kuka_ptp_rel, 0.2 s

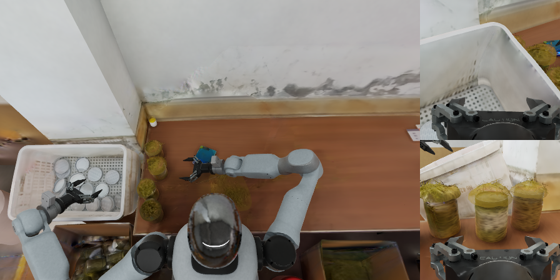R joints -147 -63 84 97 82 16 -12, 437 184 87, 11 93 -35, 99 -12 -1, 101. L joints 116 -39 -108 -94 -35 25 76, 305 569 197, 73 -38 -58, -49 -87 -4, 101. Camera -104 -5 1273, 52 3 -85, 2 -100 -2

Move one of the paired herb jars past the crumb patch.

R: PTP_REL {A1 -0.29, A2 -1.28, A3 0.39, A4 -1.29, A5 0.47, A6 -0.26, A7 -0.86}
